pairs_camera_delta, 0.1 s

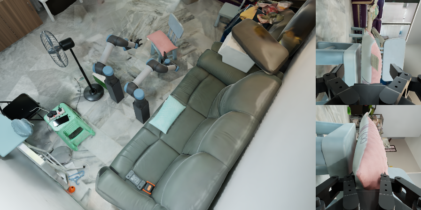R 91 -768 3118, -19 -91 37, 2 -38 -93, 30. L -239 -952 3213, 89 -41 21, 0 -45 -89, 85. Camera 2771, 0 -45 -89

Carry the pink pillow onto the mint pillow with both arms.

R: position x=-3 y=+6 z=+0 rotation rx=+0.0 ry=-0.9 rz=-1.7 grip=-30 | L: position x=+0 y=+0 z=+0
